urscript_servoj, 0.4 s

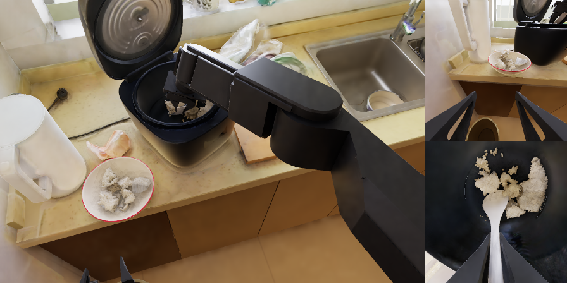R joints -79 -8 84 -23 -111 -49 62, 638 10 157, 9 24 -97, -38 -89 -26, 15. L joints -28 1 10 119 4 -5 -15, 307 253 89, 97 7 -24, 7 -100 0, 70. Camera 113 71 773, 54 -15 -83, -27 -96 0
servoj([-1.3835, -0.1332, 1.4689, -0.4063, -1.9382, -0.8473, 1.0757]) # right
rq_move(218) # right
servoj([-0.4962, 0.0114, 0.1737, 2.0760, 0.0707, -0.0872, -0.2600]) # left
rq_move(76) # left

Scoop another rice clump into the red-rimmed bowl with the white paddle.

servoj([-1.3617, -0.1324, 1.4935, -0.4529, -1.9137, -0.8251, 1.0116]) # right
rq_move(255) # right
rq_move(75) # left
